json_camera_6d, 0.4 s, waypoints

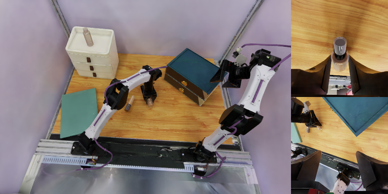R 375 -76 807, -44 -2 90, 87 24 44, 85. L 27 29 1063, 0 58 82, 97 -19 14, 36. Camera 949, 3 -51 -86
{"right": {"position": [0.375, -0.076, 0.807], "rotation": [0.229, -0.969, 0.090, 0.866, 0.245, 0.436], "gripper": 0.085}, "left": {"position": [0.027, 0.029, 1.063], "rotation": [-0.235, -0.795, 0.559, 0.972, -0.191, 0.136], "gripper": 0.036}}

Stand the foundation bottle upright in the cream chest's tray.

{"right": {"position": [0.375, -0.076, 0.807], "rotation": [0.229, -0.969, 0.091, 0.866, 0.246, 0.436], "gripper": 0.085}, "left": {"position": [0.029, 0.029, 1.065], "rotation": [-0.234, -0.795, 0.559, 0.972, -0.192, 0.134], "gripper": 0.000}}
